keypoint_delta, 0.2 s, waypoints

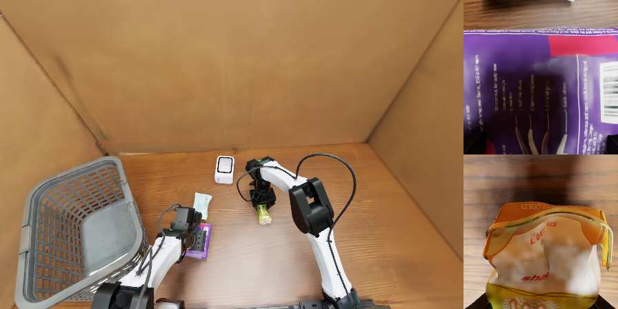R 117 824 426, 3 98 -19, 99 -2 10, 47. L -165 806 283, 3 94 34, 99 0 -11, 67. Camera 851, -2 74 67, 100 2 0

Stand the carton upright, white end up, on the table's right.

R500474501505500501496500499 L499480504494504489503505485
